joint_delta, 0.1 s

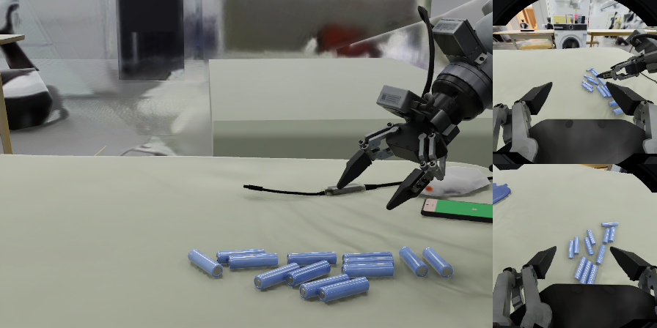R joints -16 61 -47 101 73 -27 41, 536 81 111, 67 42 -62, 53 -85 0, 98. L joints 100 -73 -29 -129 -13 13 -2, 415 207 170, 95 -15 -27, -15 -99 2, 98. Camera 627 888 364, 6 -97 -25, -100 -7 0

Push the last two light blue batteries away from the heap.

done
